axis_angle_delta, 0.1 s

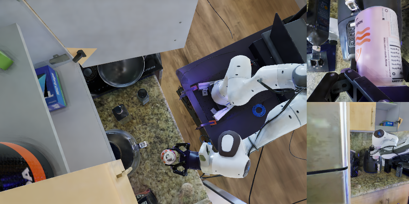R 494 174 290, 71 -47 -52, 55 84 -1, 65. Camera 540 116 1469, -8 -17 -98, -90 44 0

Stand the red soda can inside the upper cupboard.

position: 1.1 -2.0 6.7; rotation: 0.77 0.58 0.27 1.1; gripper: 6.5
